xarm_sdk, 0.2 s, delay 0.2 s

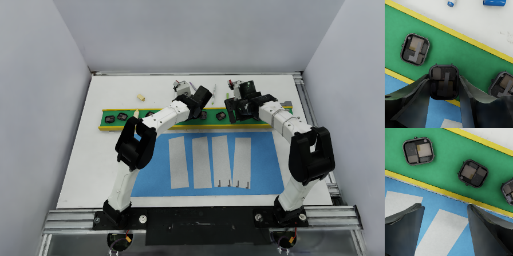R 404 -171 110, 53 17 -83, 31 -95 1, 54. L 440 64 86, 64 30 -71, 42 -91 -1, 36. Camera -162 26 962, 52 0 -86, -1 -100 -1
right.set_servo_cartesian([404.4, -171.5, 110.4, 179.6, -33.8, 18.5])
right.set_gripper_position(512)
left.set_servo_cartesian([440.1, 64.1, 85.9, -179.1, -44.9, 24.1])
left.set_gripper_position(344)

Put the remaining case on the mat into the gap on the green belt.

right.set_servo_cartesian([404.4, -171.5, 110.6, 179.6, -33.9, 18.5])
right.set_gripper_position(519)
left.set_servo_cartesian([464.9, 43.6, 75.2, -178.7, -44.3, 20.9])
left.set_gripper_position(281)
